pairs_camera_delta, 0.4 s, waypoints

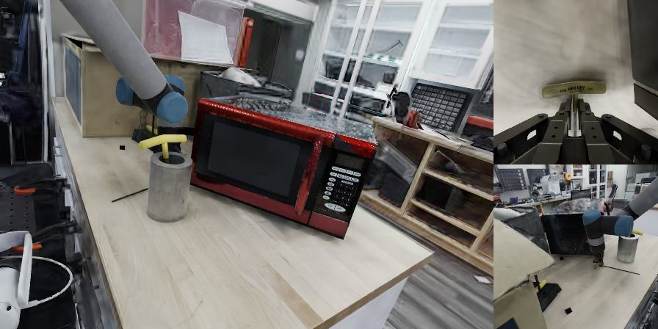R -247 36 908, -7 98 17, 83 15 -54, 8. Camera 439, 19 -91 -37

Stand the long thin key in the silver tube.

position x=-11 y=-112 z=-88 rotation rx=+4.3 ry=-21.0 rz=+7.0 grip=-8
